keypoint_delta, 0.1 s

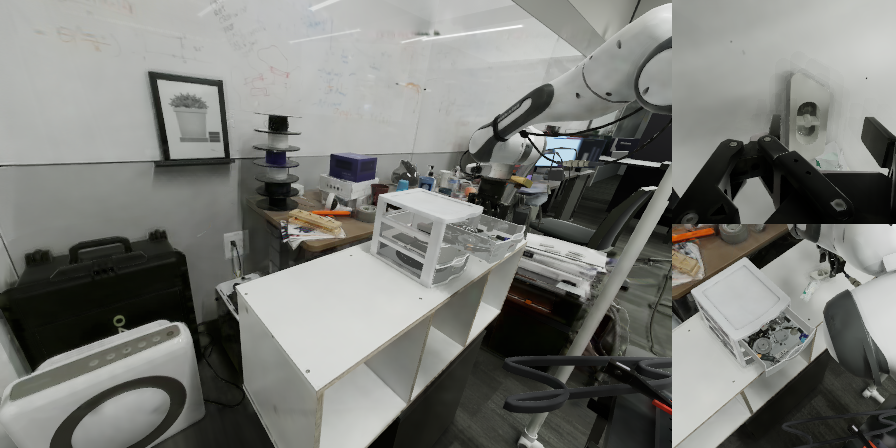R 518 319 846, 2 100 -1, 34 -2 -94, 66. Camera 363, 3 38 92, 100 -8 0

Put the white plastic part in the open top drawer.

R500500506495498507499500499
